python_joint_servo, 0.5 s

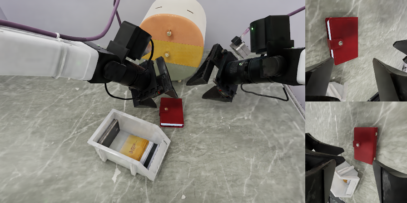R joints 8 90 56 -11 -27 34, 371 -156 130, 56 55 -63, -2 -75 -67, 69. L joints -39 114 78 -10 11 -49, 362 -59 90, 42 -58 -70, -4 -78 62, 70. Camera -14 -20 501, 66 -1 -75, 1 -100 3
right.servo_j([0.144, 1.572, 0.973, -0.188, -0.479, 0.588])
right.gripper.move(0.069)
left.servo_j([-0.676, 1.987, 1.367, -0.174, 0.190, -0.853])
left.gripper.move(0.070)

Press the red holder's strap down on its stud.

right.servo_j([0.143, 1.580, 0.972, -0.199, -0.476, 0.591])
right.gripper.move(0.070)
left.servo_j([-0.652, 1.906, 1.347, -0.171, 0.180, -0.880])
